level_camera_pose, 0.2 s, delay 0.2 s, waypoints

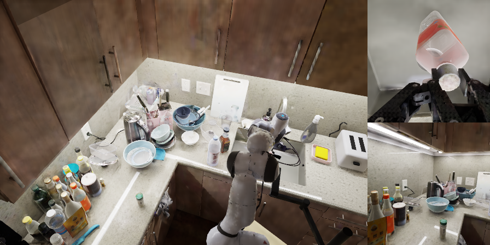R 565 1214 1055, 7 98 16, -92 0 39, 33. Camera 1356, 0 68 73, 100 0 0
R641804514507598516408500539033

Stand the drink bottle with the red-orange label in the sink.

R640804513507598516408500538000
